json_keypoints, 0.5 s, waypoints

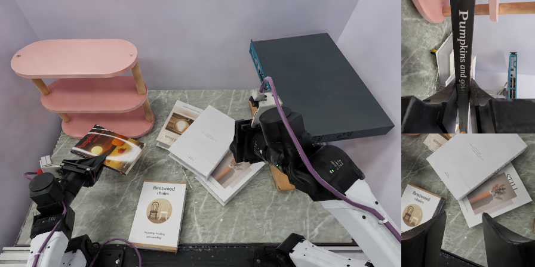R 235 -145 327, 75 35 -56, 31 -94 -18, 45. L 277 279 175, 96 -16 -22, 19 -17 97, 13. Camera -89 -44 844, 57 1 -82, 0 -100 -1
{"right": {"points": [144.8, -187.0, 394.0, 224.9, -114.6, 332.4, 244.7, -175.3, 321.0]}, "left": {"points": [161.9, 298.6, 201.3, 280.5, 276.5, 190.6, 274.1, 282.1, 158.9]}}

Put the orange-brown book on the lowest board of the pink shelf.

{"right": {"points": [144.8, -187.0, 393.9, 224.5, -113.9, 332.4, 244.8, -175.6, 320.7]}, "left": {"points": [187.9, 354.0, 174.6, 306.3, 374.3, 166.2, 303.1, 374.9, 146.4]}}
